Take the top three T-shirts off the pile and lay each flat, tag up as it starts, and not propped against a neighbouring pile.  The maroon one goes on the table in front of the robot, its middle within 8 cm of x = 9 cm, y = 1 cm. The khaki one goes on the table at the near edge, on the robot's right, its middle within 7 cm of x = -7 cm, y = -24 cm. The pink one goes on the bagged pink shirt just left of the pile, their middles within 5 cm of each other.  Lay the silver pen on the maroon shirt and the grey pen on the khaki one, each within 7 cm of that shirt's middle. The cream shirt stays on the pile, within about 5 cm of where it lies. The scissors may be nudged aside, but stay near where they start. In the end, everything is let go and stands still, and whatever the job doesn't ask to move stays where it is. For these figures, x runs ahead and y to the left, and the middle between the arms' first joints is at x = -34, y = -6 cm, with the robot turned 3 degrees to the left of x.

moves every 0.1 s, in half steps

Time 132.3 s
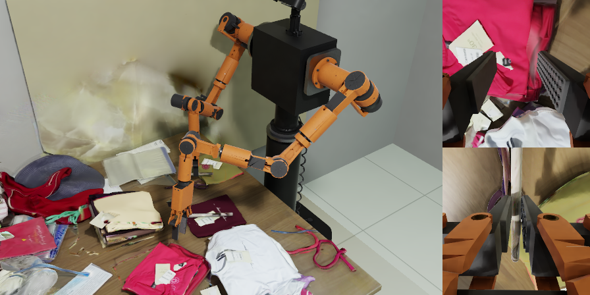C535 R473818662500600498496502600009e492778724 L462802550488597478545525586041e547739566

R566502610e545542579
R561500602503498499492e543532573
R555498593e539526563
R542496570502500501492e529518549
R527498542e519510530
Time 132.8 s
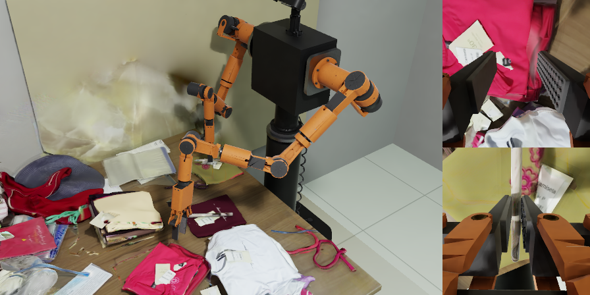C535 R487817685500600499495501600009e501785740 L462802550488597478545525586041e547739566

R510500517e507504512
hold
hold
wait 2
R500510500
R498518499
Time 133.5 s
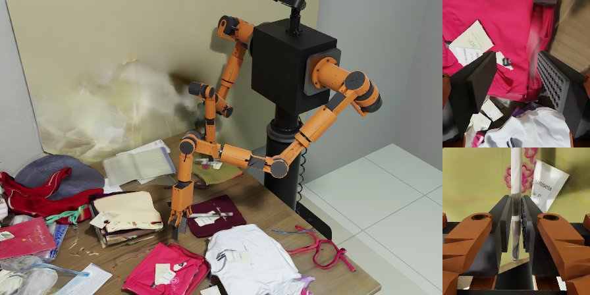C535 R488817686500600499496501600009e502786742 L462802550488597478545525586041e547739566

R500522500
R500522500
R500522500
R500522500
R500514500500500500518
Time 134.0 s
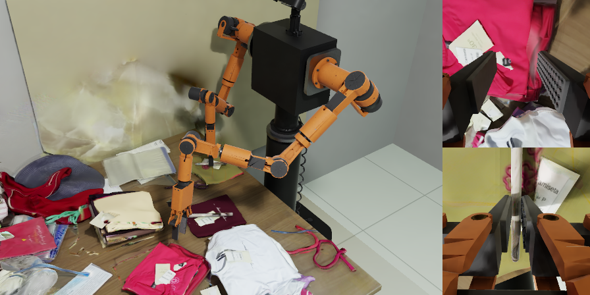C535 R488823685500600499496501600010e504787745 L462802550488597478545525586041e547739566

R499504502502500501518
R499500502502500501516
R500500500500500500505
hold
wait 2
R500488500500498500510
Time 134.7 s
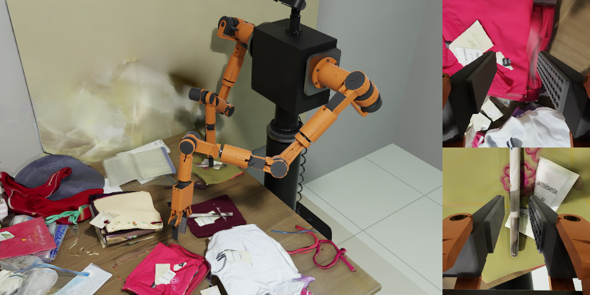C535 R488823686500600500495500600026e504786745 L462802550488597478545525586041e547739566

R500476500500498500510
R500472500500500500507
R501472498
R499472497
R498474499
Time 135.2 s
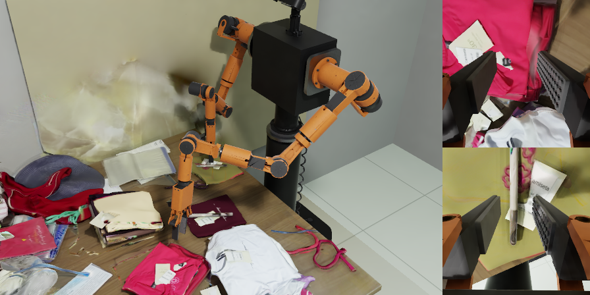C535 R488817686500600500495500600033e501785741 L462802550488597478545525586041e547739566

R500474500500500500510
R500472500500500500510
R500470500500500500507
R501470498
R499472497
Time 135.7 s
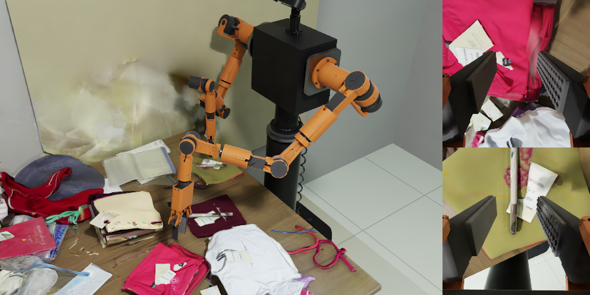C535 R488809686500600501495499600041e499784736 L462802550488597478545525586041e547739566

R498474499
R500486500
hold
Re491500503
Re489500505
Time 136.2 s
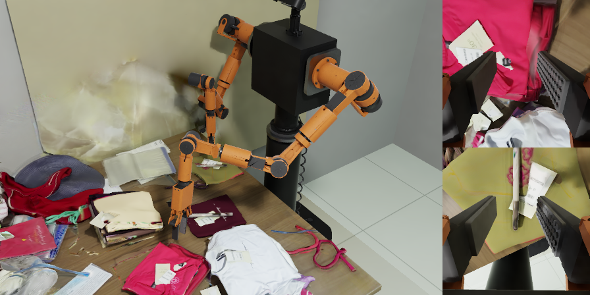C535 R488806686500600500495500600041e497783734 L462802550488597478545525586041e547739566

hold
hold
hold
hold
hold
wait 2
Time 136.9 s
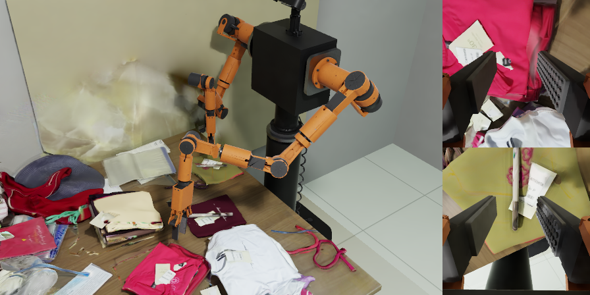C535 R488806686500600500495500600041e496783734 L462802550488597478545525586041e547739566

hold
hold
hold
hold
hold
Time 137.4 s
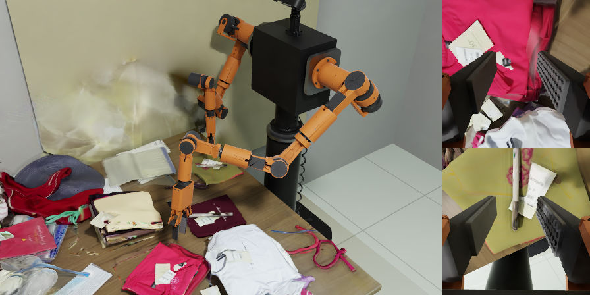C535 R488806686500600500495500600041e496783734 L462802550488597478545525586041e547739566

hold
hold
hold
hold
hold
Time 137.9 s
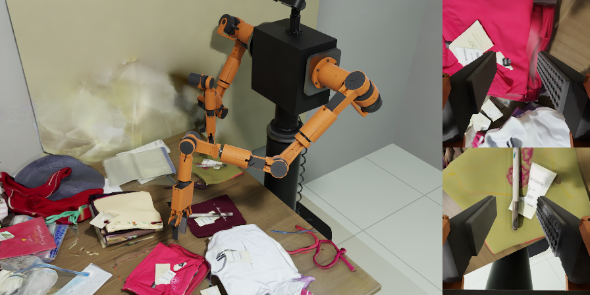C535 R488806686500600500495500600041e496783734 L462802550488597478545525586041e547739566

done
